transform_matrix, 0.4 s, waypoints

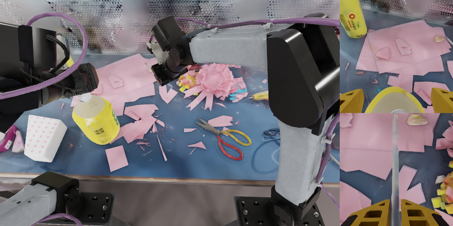R 402 47 112, 46 34 -82, 59 -80 1, 6. L 264 256 236, 80 12 -59, 21 -97 9, 64. Camera -83 -3 566, 59 4 -81, 3 -100 -2
right matrix: 0.657 0.593 0.465 0.402 0.489 -0.805 0.335 0.047 0.573 0.007 -0.819 0.112; gripper: 0.006
left matrix: 0.566 0.213 0.797 0.264 0.194 -0.973 0.122 0.256 0.801 0.086 -0.592 0.236; gripper: 0.064

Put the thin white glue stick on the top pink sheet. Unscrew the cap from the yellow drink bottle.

right matrix: 0.647 0.542 0.537 0.431 0.421 -0.841 0.341 0.120 0.636 0.006 -0.771 0.107; gripper: 0.000
left matrix: 0.763 0.226 0.606 0.242 0.176 -0.974 0.141 0.260 0.622 -0.001 -0.783 0.196; gripper: 0.066
